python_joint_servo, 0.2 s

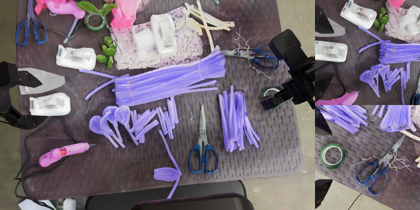R joints -23 -65 26 -112 -117 83 -49, 342 -309 59, 11 6 -99, 47 -88 0, 86. L joints -3 68 -9 -113 9 28 -74, 373 288 90, 5 -47 -88, -99 -10 0, 79. Camera 155 23 1055, 18 -2 -98, -10 -99 0
right.servo_j([-0.406, -1.136, 0.449, -1.963, -2.043, 1.446, -0.849])
right.gripper.move(0.086)
left.servo_j([-0.056, 1.189, -0.160, -1.975, 0.154, 0.484, -1.293])
left.gripper.move(0.079)

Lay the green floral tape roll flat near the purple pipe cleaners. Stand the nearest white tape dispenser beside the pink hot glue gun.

right.servo_j([-0.497, -1.110, 0.555, -1.908, -2.098, 1.465, -0.919])
left.servo_j([-0.134, 1.174, -0.234, -1.951, 0.111, 0.449, -1.334])
left.gripper.move(0.078)
